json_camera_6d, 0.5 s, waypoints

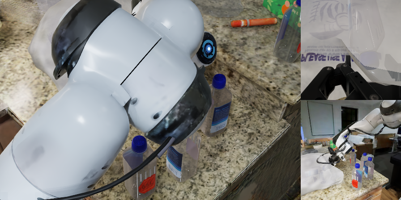R -43 -122 1191, -49 -3 87, 76 -50 41, 56. Camera 845, 0 -67 -75
{"arm": {"position": [-0.043, -0.122, 1.191], "rotation": [-0.424, -0.867, -0.263, 0.763, -0.498, 0.411], "gripper": 0.056}}

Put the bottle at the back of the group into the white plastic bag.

{"arm": {"position": [0.024, -0.096, 1.061], "rotation": [-0.548, -0.826, 0.131, 0.791, -0.461, 0.401], "gripper": 0.056}}
